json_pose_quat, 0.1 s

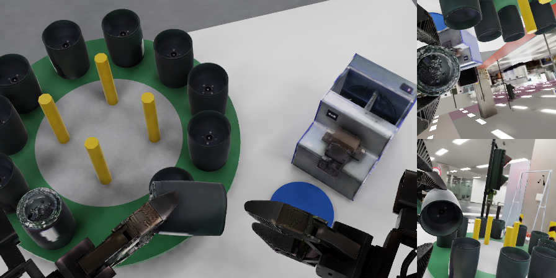R 366 -65 212, 58 81 -9, 8 -17 -98, 95. L 395 9 205, 54 -84 -10, -16 -22 96, 69. Camera 122 13 838, 49 -9 -87, -17 -98 0
{"right": {"position": [0.366, -0.065, 0.212], "rotation": [0.622, -0.719, 0.171, -0.259], "gripper": 0.095}, "left": {"position": [0.395, 0.009, 0.205], "rotation": [0.615, 0.732, 0.119, 0.269], "gripper": 0.069}}

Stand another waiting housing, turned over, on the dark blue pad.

{"right": {"position": [0.358, -0.072, 0.216], "rotation": [0.653, -0.683, 0.218, -0.242]}, "left": {"position": [0.394, 0.002, 0.213], "rotation": [0.644, 0.695, 0.195, 0.254], "gripper": 0.046}}
